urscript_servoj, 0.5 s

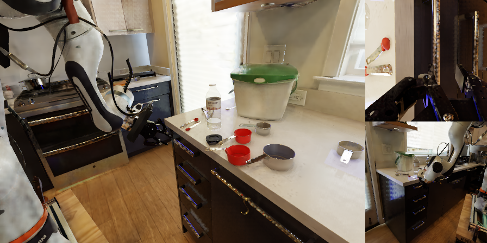R joints 3 12 19 -140 -97 135 39, 528 88 -37, 60 -47 -64, -64 19 -74, 34. Camera 80 -479 372, 64 65 -41, 69 -72 -8
servoj([0.0440, 0.2149, 0.3340, -2.4512, -1.6937, 2.3616, 0.6777])
rq_move(156)

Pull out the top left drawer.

servoj([0.0632, 0.2405, 0.3400, -2.4365, -1.7197, 2.3181, 0.6969])
